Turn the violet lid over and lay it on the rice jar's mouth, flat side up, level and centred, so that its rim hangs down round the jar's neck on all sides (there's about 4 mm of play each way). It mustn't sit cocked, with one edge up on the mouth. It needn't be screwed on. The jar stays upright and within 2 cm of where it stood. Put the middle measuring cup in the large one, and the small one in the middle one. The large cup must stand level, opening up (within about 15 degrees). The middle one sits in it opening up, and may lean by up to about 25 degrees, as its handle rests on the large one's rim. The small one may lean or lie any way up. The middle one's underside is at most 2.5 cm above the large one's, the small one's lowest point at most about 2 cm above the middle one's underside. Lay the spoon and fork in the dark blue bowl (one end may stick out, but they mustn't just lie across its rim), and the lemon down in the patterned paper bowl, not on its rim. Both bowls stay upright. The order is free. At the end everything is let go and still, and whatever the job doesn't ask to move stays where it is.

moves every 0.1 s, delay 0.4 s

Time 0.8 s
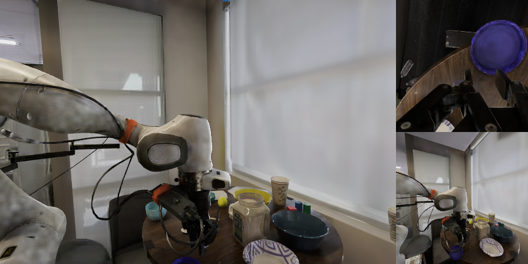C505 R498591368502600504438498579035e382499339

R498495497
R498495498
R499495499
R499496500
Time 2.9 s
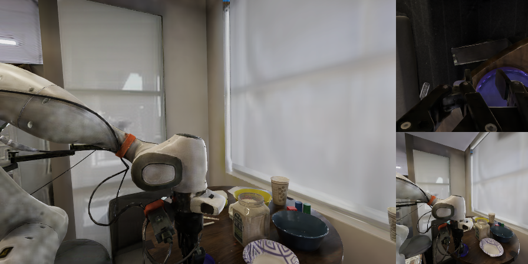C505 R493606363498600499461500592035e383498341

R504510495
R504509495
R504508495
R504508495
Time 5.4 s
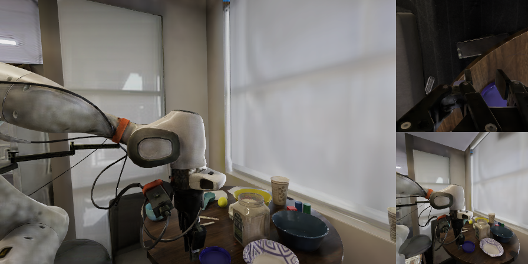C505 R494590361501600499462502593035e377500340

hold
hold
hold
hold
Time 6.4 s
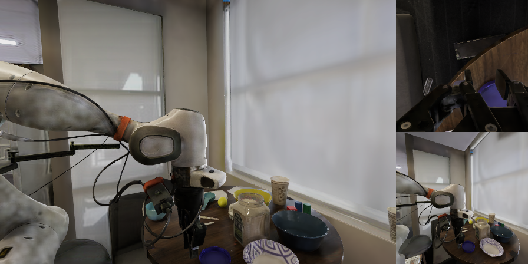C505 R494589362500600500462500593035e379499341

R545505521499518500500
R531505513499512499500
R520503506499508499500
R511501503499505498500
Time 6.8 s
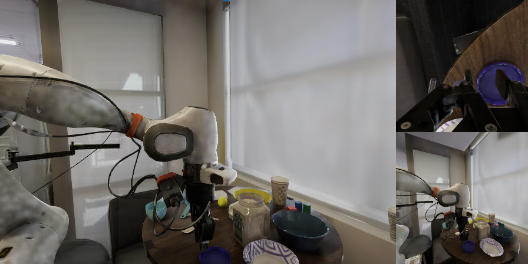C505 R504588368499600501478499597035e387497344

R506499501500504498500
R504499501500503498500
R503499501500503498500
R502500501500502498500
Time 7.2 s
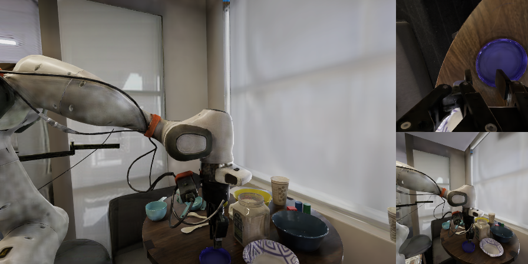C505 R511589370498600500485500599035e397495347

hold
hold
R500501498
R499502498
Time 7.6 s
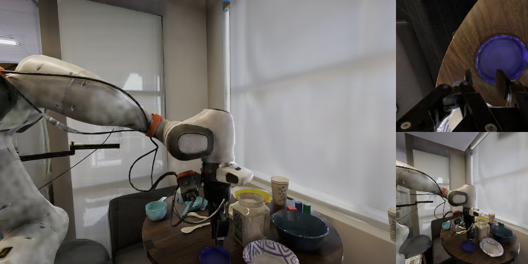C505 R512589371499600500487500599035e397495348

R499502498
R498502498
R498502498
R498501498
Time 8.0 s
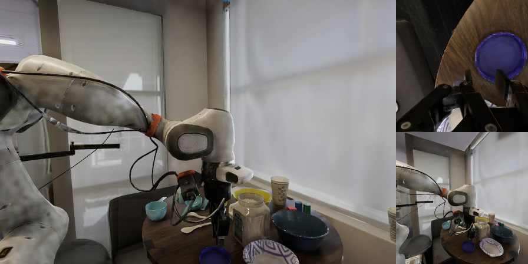C505 R512589371500600500488500599035e397495348

R499500498
R499499498
hold
hold
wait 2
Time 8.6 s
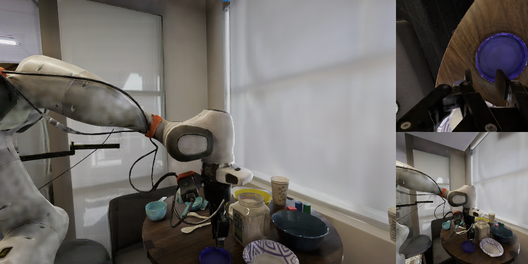C505 R512589371500600500488500599035e397495348

hold
hold
hold
R501511501
R502521502
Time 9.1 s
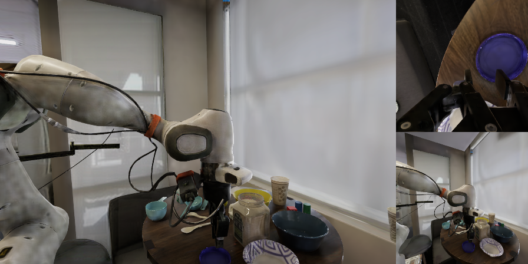C505 R512589371500600500488500599035e397495348

R503532502
R504539502
R504542502
R504543502
R504537501
R504530500
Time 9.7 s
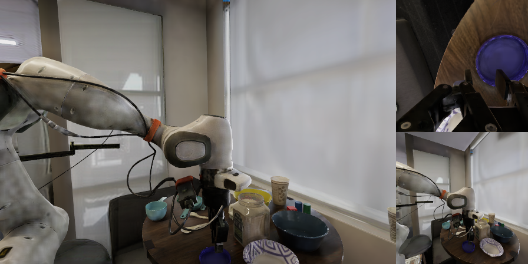C505 R512596371501600501488499599035e398495348

R504521500
R504514499
R504508499
R504505499
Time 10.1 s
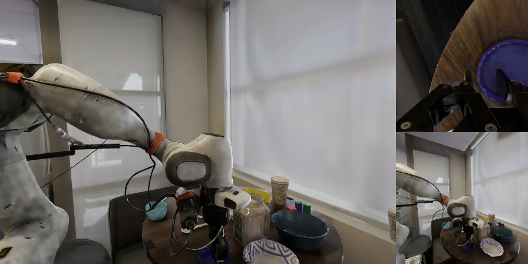C505 R512606372500600500487500599035e402495349

R504503500
R504503500
R504503500
R504503500
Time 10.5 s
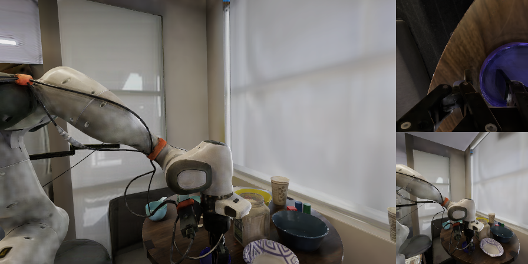C505 R512610372500600500487500599035e404495350

R503503500
R503502500
R503500500
R503499500
R502498501
R502498502
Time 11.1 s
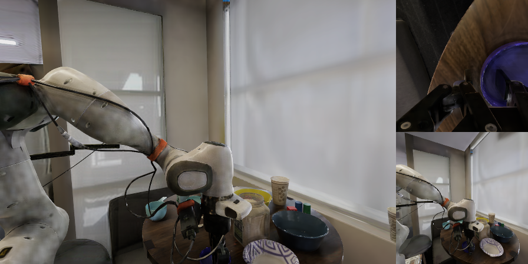C505 R512611372500600500487500599035e405495350

R501498502
hold
R499500501
R498500501
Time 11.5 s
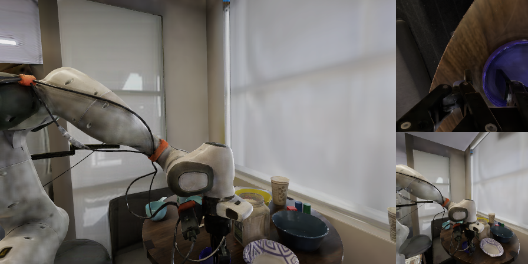C505 R513611371500600500488500599035e405495350

R498500501
R498500500
hold
hold
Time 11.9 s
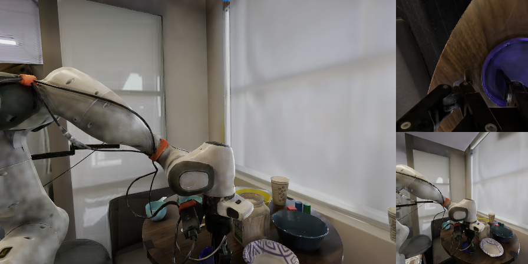C505 R513610372501600500488500599035e405495350

hold
hold
hold
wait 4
R500499501500500500464
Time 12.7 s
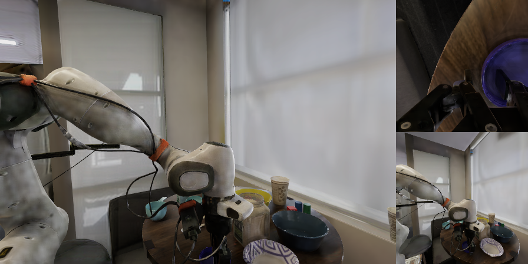C505 R513611372500600500487500599035e406495350

R500499501500500500464
R500499501500500500466
R500499500500500500476
R500499500500500500485
R500499500500500500494
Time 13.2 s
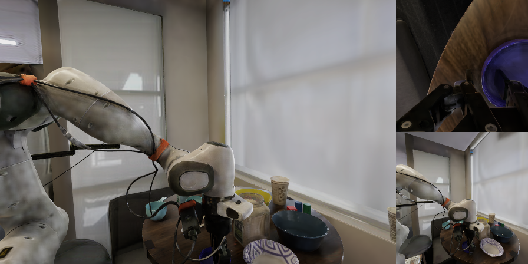C505 R513611372500600500487500599028e406495350

hold
hold
hold
hold
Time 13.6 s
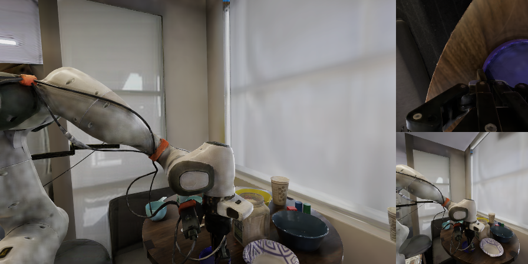C505 R513610372500600500487500599004e405495350

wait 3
R500488500
R500477500
R502451501500502499496
R503430503500504499496
R509416507500507499496
R514411510500509499496
R525417518500512499496
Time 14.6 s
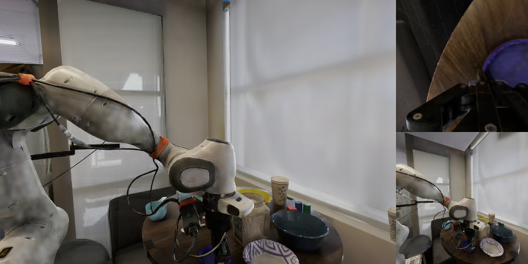C505 R513607372499600500487500599004e404495350

R535424524500513500496
R548439534499514501496
R561452542499514502496
R571476551499513502496
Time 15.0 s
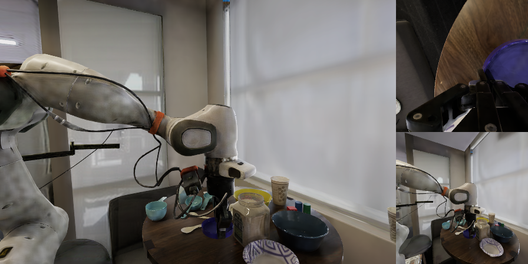C505 R516579373501600500493500600004e400495349

R578495557499513503496
R565523547499511503496
R551542535499509503496
R532540520499507502496
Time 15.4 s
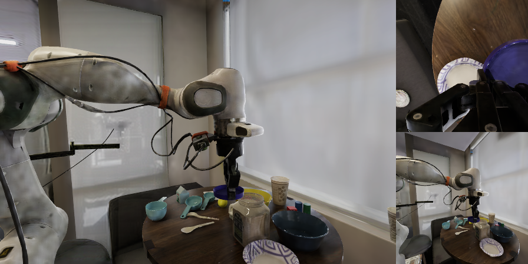C505 R527559383502600501504499600004e409496353

R521529510500505500496
R514515506500504498496
R510507504501504497496
R508504503501504497496
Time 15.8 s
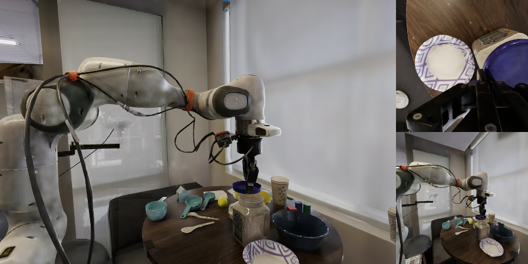C505 R542568394498600499510501599004e426499359

R508504503501503497496
R507504503501503498496
R507504503501503498496
R507504503501503498496
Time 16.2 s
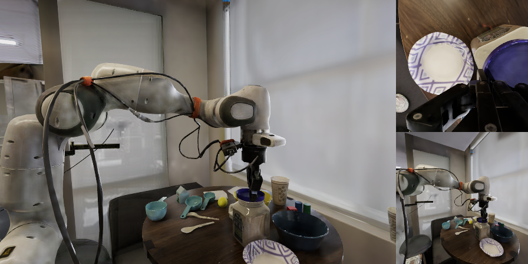C505 R543571395498600499511501599003e429500361

R507504503501503498496
R506505503501503498496
R504505502
R502505501
R500504500
R499502500
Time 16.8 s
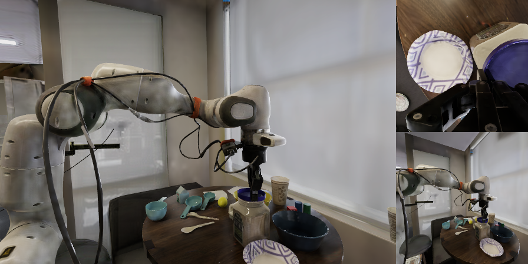C505 R544571395499600500513500599003e429500361

R499501499
R499501499
R499501499
R498501499
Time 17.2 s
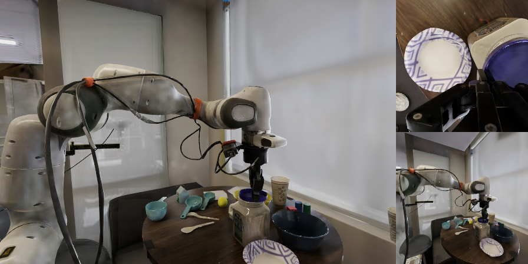C505 R545572396500600500514500599003e430500361

R498501499
R498501499
R498501499
R498501499
R498501499
R498501499
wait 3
R499500499499500501540
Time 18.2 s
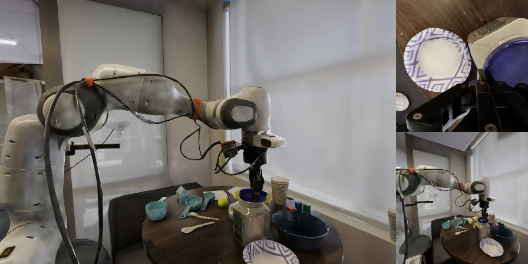C505 R545572396500600500514500599003e430500361

R499498499499500501540
R499488499499500500540
R501474500500500500540
R501476500510510499540
R502480499521521499540
R503487498530530500540
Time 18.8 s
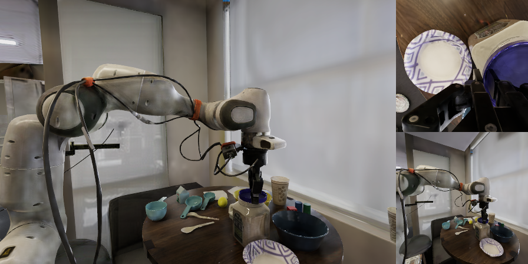C505 R545573395500600500514500599022e429500361

R504493495534535501539
R502497495536536505530
R500498498537536507522
R500497500538534511513
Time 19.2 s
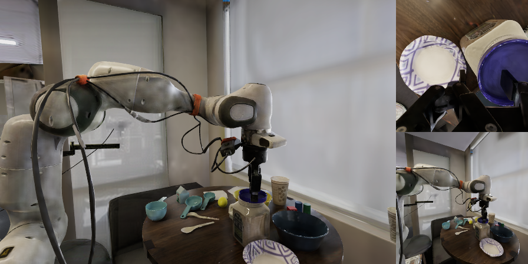C505 R545569397500599516530484594057e427499359

R500496500538533513500
R501495500538530517500
R502494500539528519500
R502493500539524522500
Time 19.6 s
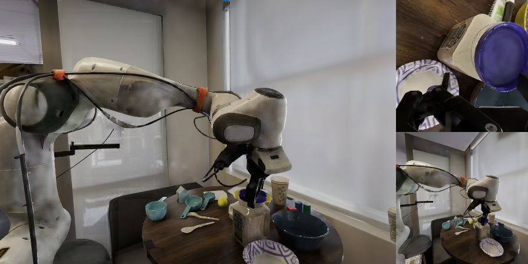C505 R545571395505588548559459569085e423498354

R501493500540521525500
R503493500541517527500
R506494499542513528500
R507494498538509526500
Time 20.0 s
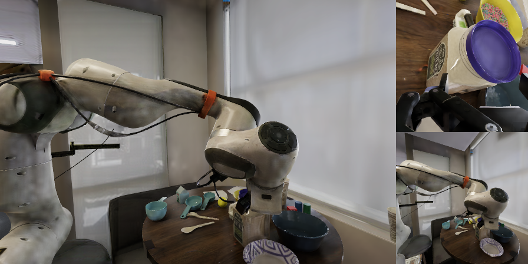C505 R544572395513559580586453521087e422498351

R509495497534505524500
R509494497527502519500
R509492497522500515500
R509490498514499509500
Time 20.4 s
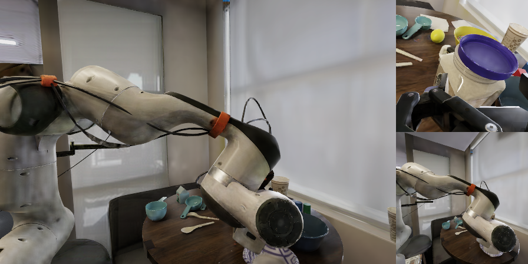C505 R542573395517524595597477489087e427499349

R508489498508499504500
R508487499504499501500
R507486499503499499500
R507486499503498499500
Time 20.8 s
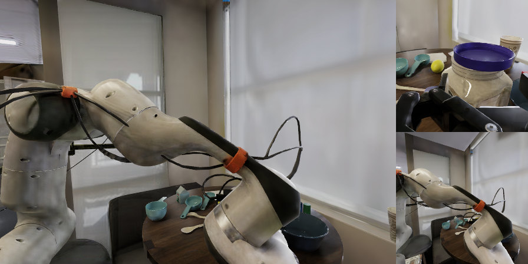C505 R542575395518505598598497482087e434502349

R506486499503498499500
R507489499
R507494499
R505498500
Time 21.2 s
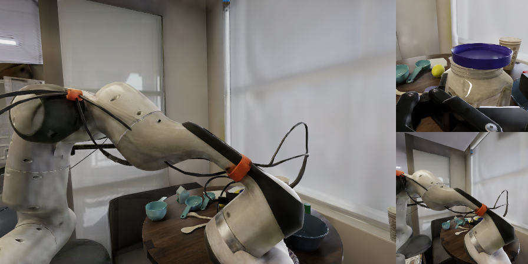C505 R543575394518502598598501482087e436503349

R503502501
R502503502
R500503502
hold
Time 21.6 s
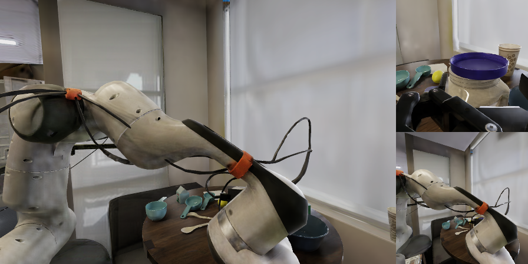C505 R544571394517500599599500483087e436503349

hold
hold
hold
hold
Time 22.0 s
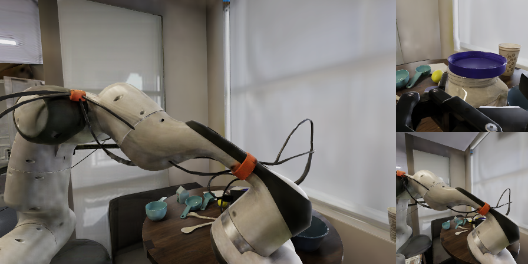C505 R545572394516500599599501484087e438504349

hold
hold
hold
hold
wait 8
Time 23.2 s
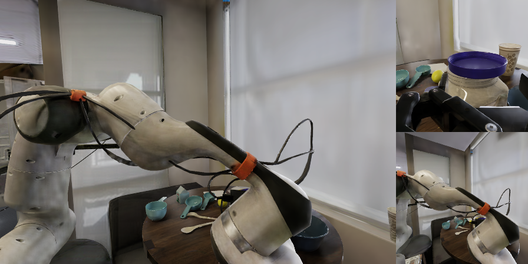C505 R545572394516500599599501484087e438504349

R501501511
R502501519
R503501525
R505503525
R505504517
R505504513
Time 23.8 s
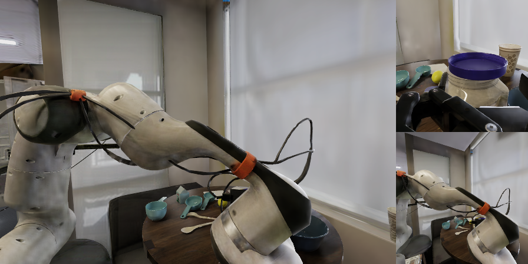C505 R545571396516499599599500484087e438503349

R505504510
R505504510498502500500
R505504510
R505504510
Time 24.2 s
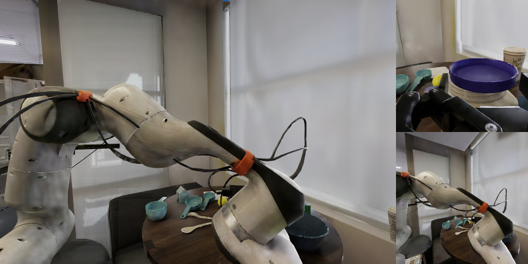C505 R545571402515499599599500485087e438503351

R505503510
R505503510
R505503508
R504503505
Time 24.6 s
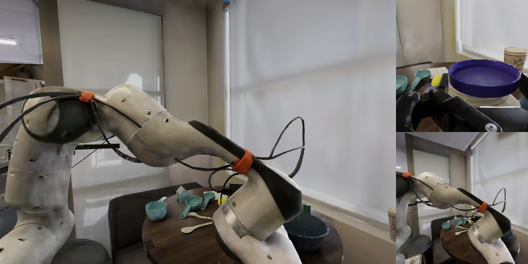C505 R545571405515499599599500485087e438503352

R504503503
R504503502
R504503501
R504503501
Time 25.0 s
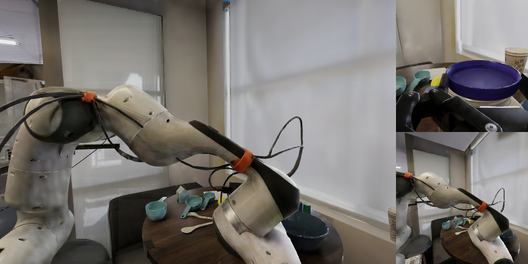C505 R546571407515499599599500485087e438503352

R503502501
R502501501
hold
hold
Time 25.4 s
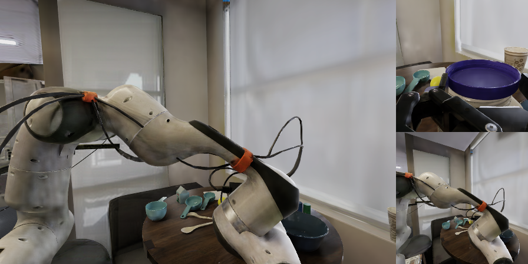C505 R546572407516499599599500484087e438503352

hold
R501500501
R501500503
R502501504
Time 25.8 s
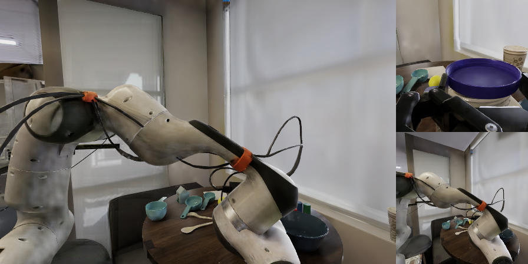C505 R547572408516500599599500484087e438503352

R502501505
R502501503
R502501502
R501502501
R501502500
R501502500
